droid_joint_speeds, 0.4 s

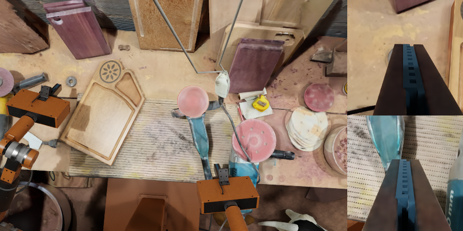R joints 95 -88 -92 -133 8 106 -2, 330 -241 156, 53 12 -84, 16 -99 -4, 0. L joints -94 -83 114 -115 5 73 -14, 561 321 121, 70 -10 -71, -19 -98 -5, 0. Camera 402 -95 1043, 10 1 -99, 7 -100 0

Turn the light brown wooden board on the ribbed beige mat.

[0.57, -0.30, -0.52, 0.69, -0.21, 0.26, -0.27, 1.00, -0.67, -0.08, 0.11, 0.77, -0.46, 0.32, 0.15, 1.00]
